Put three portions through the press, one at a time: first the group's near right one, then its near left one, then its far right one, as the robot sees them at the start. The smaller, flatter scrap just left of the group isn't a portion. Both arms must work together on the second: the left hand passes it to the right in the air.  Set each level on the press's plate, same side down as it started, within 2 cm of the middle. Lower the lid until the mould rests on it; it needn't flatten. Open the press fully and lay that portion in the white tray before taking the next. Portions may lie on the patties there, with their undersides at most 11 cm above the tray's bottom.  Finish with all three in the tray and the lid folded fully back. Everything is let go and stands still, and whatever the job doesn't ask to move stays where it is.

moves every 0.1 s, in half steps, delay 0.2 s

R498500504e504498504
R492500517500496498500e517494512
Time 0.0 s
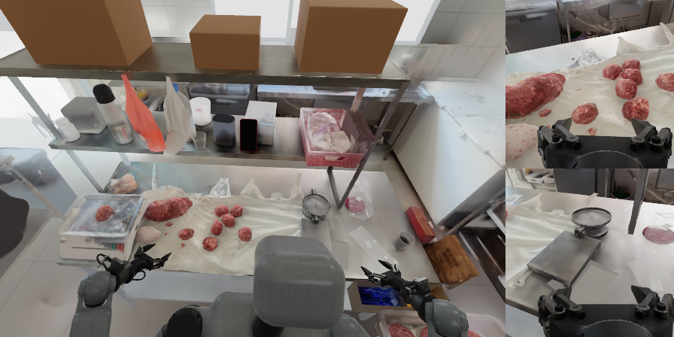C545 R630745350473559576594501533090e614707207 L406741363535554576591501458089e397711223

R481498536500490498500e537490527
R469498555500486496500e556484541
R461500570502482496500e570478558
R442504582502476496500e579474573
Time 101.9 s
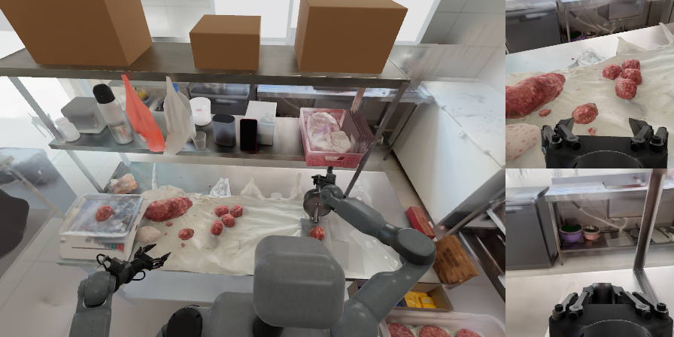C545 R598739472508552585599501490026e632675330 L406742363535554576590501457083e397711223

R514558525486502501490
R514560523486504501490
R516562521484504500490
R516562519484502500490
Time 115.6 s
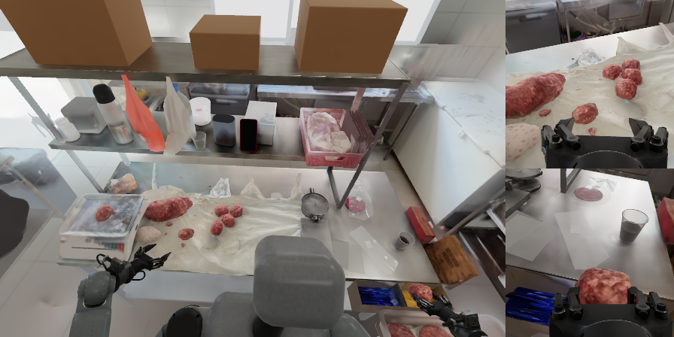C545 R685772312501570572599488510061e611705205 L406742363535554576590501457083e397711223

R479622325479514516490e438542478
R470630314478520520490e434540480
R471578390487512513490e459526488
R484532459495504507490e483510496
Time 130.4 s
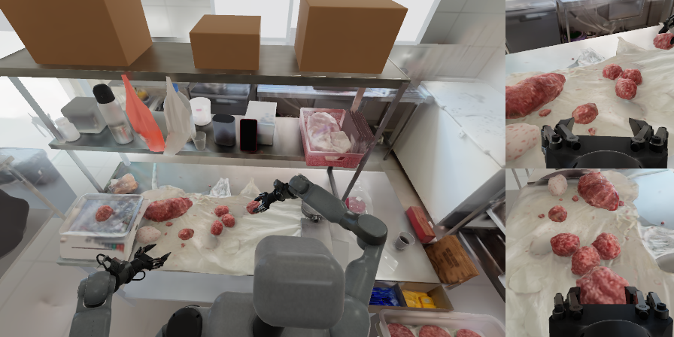C545 R502756428428569505507501600060e612690351 L406742363535554576590501457083e397711223

R496490500
R496492500
R498494500
hold
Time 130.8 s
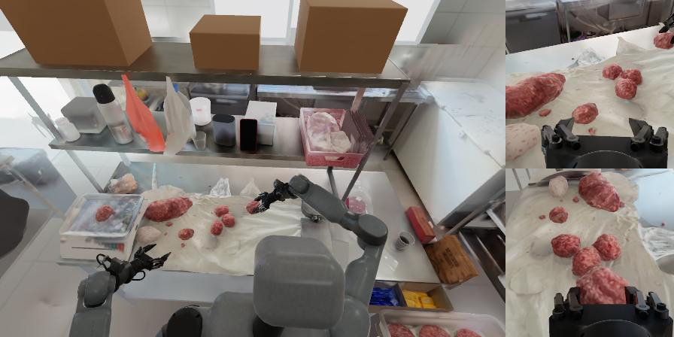C545 R501756428427569504507501600060e612690351 L406742363535554576590501457083e397711223

hold
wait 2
R508502499e506504495
R530508497498504504490e525516484
R564520494497512508490e553532463
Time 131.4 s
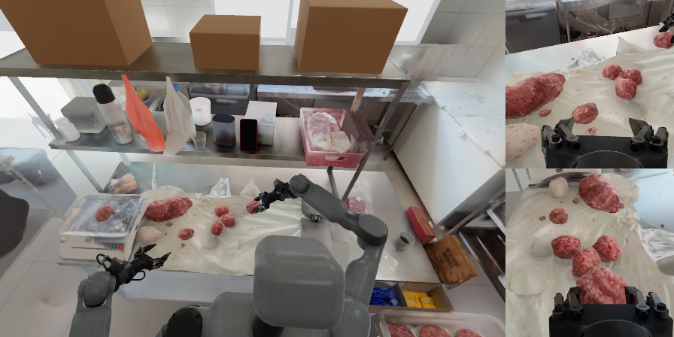C545 R501755428427568504507501600060e613690350 L406742363535554576590501457083e397711223

R600534490495518509490e577544440
R629540483493522511490e588550417
R650540475495526511490e596550394
R672544467497530506490e598544374
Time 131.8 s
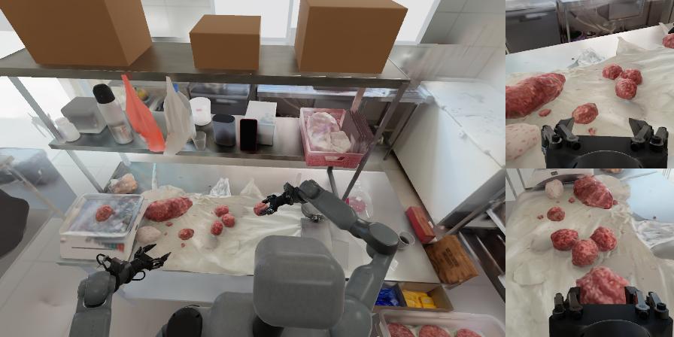C545 R517759425423563509516504599059e625697339 L406742363535554576590501457083e397711223

R683542456496532502490e593532358
R688536446498532498490e580514350
R683530436499530494490e568498349
R670522431501526490490e552482354
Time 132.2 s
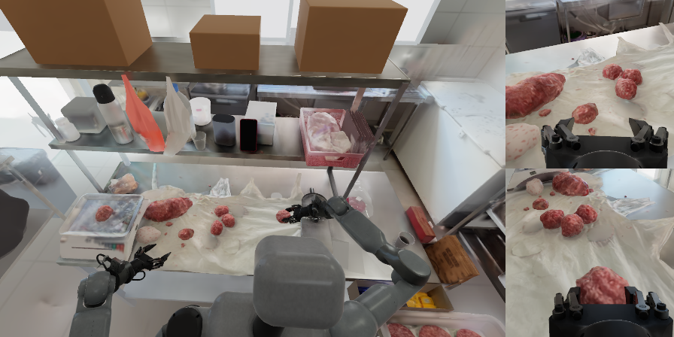C545 R551766417425561524535507593059e642702315 L406742363535554576590501457083e397711223

R650516433501524488490e536472370
R625510440501520488490e524468391
R594506451501514488490e512470418
R557504468499508492490e505480451
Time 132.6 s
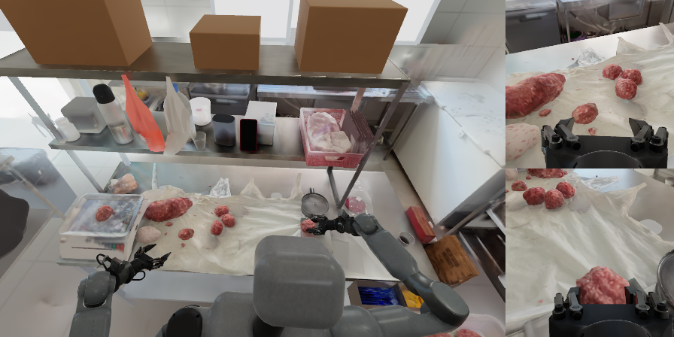C545 R580768405434566536550503587059e650700291 L406742363535554576590501457083e397711223

R525502486e502492480
R508504495
R502504498
R500504498
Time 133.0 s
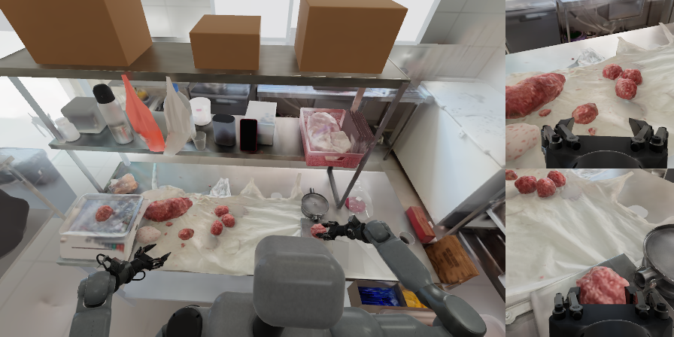C545 R587769401437568538553501585059e651697283 L406742363535554576590501457083e397711223

hold
hold
hold
hold
hold
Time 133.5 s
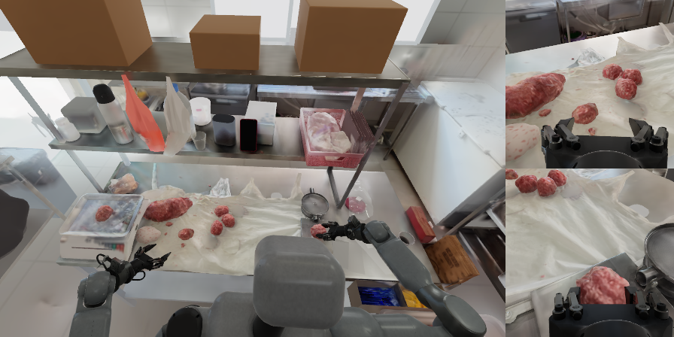C545 R587769401437568538553501585059e651697283 L406742363535554576590501457083e397711223

R500504500
R500508500
R502512500
R502514500
R500514500
R500512500
R500512500
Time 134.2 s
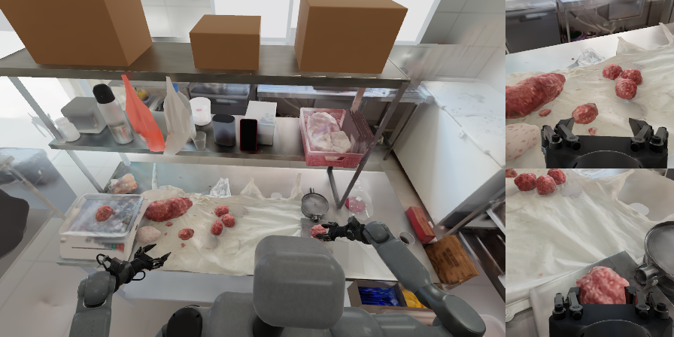C545 R587771401438568538553501585059e651697283 L406742363535554576590501457083e397711223

R500514502
R500514500
R500514500
R502510500
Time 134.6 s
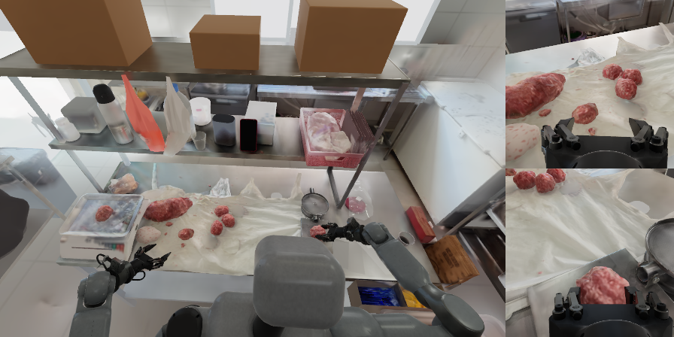C545 R587773401437568538553501585059e651697284 L406742363535554576590501457083e397711223

R502510500
R500512502
R500514500
R500514500
